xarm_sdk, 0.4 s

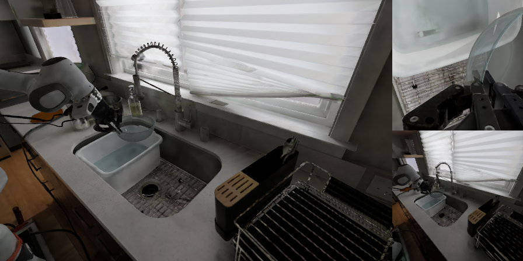R 471 163 123, 39 -3 -92, 91 -12 39, 5. Camera 156 -567 560, 63 57 -52, 66 -75 -2
arm.set_servo_cartesian([470.7, 162.8, 123.4, 157.3, -1.1, 83.1])
arm.set_gripper_position(50)

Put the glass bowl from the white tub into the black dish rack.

arm.set_servo_cartesian([489.7, 86.9, 177.3, 153.8, 0.2, 80.7])
arm.set_gripper_position(4)
